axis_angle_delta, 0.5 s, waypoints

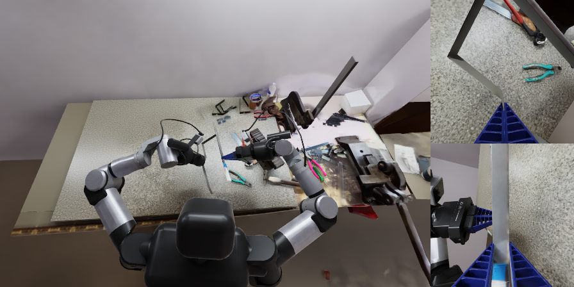R 409 -78 200, 7 89 -45, 21 -45 -87, 22. L 413 24 151, 29 -48 -83, -52 -81 29, 3. Camera 18 -48 1046, 48 2 -87, 5 -100 1

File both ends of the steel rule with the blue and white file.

right position: 3.8 1.3 0.3; rotation: -0.34 -0.21 -0.91 0.2; gripper: 0.0
left position: 0.0 0.0 0.0; rotation: 0.14 0.97 -0.17 0.1; gripper: 0.0
